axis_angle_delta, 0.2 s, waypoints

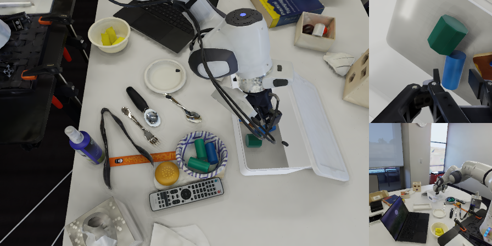R 792 -249 58, 33 -26 -91, -42 82 -39, 43. Camera 537 -553 689, 3 45 -89, 100 -6 0

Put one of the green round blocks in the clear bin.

position: -0.1 -0.3 0.1; rotation: 0.59 0.03 -0.81 1.9; gripper: 4.3
